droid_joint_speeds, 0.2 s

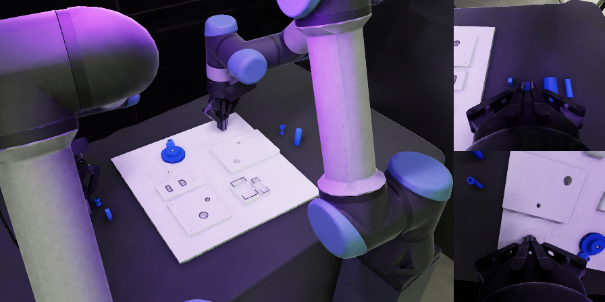R joints -191 -66 114 -138 -90 162, 548 -228 32, 0 0 -100, -12 99 0, 1. L joints -197 -60 99 -101 -96 170, 497 210 42, -48 5 -88, 10 99 0, 11. Camera -272 427 835, 59 -48 -65, -63 -77 0

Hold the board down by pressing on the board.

[0.00, 0.00, 0.00, 0.00, 0.00, 0.00, 1.00, 0.00, -0.07, -0.04, 0.11, 0.00, 0.00, 1.00]
